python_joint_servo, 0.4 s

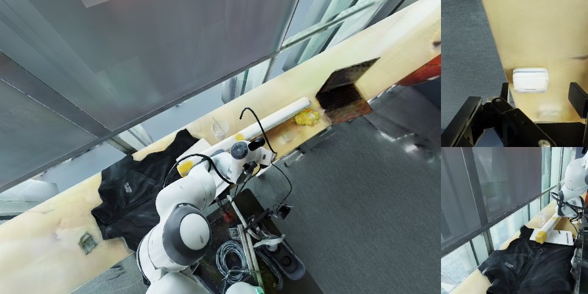R joints 17 74 -48 -110 62 163 34, 440 -445 62, -8 -52 -85, 99 -13 -2, 70. Camera 336 -93 986, 27 -18 -94, -51 -86 2
arm.servo_j([0.297, 1.288, -0.843, -1.925, 1.074, 2.850, 0.595])
arm.gripper.move(0.070)

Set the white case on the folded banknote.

arm.servo_j([0.282, 1.370, -0.826, -1.879, 1.082, 2.923, 0.618])
